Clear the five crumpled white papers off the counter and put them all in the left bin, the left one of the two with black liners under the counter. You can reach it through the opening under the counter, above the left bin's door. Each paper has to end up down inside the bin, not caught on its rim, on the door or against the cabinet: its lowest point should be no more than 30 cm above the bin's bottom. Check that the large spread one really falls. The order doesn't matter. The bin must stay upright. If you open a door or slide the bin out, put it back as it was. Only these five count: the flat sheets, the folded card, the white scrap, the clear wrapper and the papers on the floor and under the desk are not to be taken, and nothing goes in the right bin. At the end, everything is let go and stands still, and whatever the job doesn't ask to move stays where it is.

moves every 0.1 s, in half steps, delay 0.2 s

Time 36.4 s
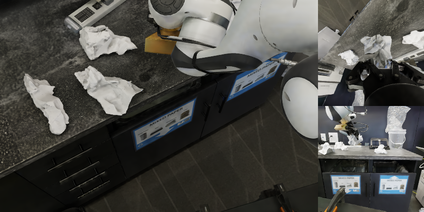C563 R505685413508583555401500515063e555575293

R497498505
R497498505
R498500504
hold
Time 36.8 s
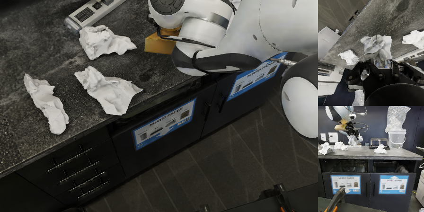C563 R505685414508583555401500515063e555575294

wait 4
R518498476502498496490
R537498454502496493490
R540498448502494493490
R552492429502494493490
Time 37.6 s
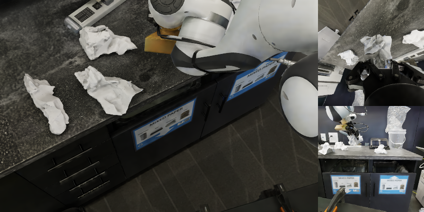C563 R506685414508583555401501514062e555575294

R560488414502494493490
R569486403503494492490
R557484414503496495490
R559486410503496495490
